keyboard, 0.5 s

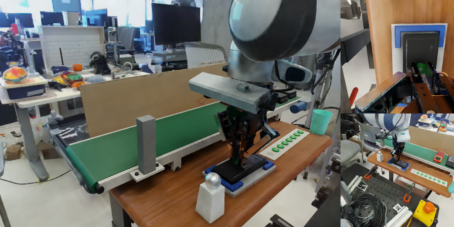R 147 254 396, -1 100 1, -60 -1 80, 16. Camera 295, 1 37 93, 100 -2 0

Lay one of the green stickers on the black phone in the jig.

> a20 f6 s5 x11
